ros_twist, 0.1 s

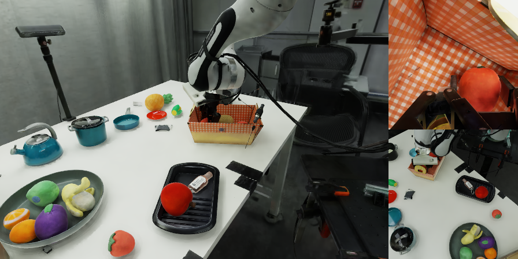R 532 -425 33, 16 -14 -98, 49 -85 20, 55. Camera 461 407 472, 13 -87 -48, -99 -13 -3

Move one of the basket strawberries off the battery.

twist: {linear: {x: -0.012, y: 0.007, z: 0.066}, angular: {x: 0.00, y: 0.00, z: 0.00}}
gripper: {position: 0.056}
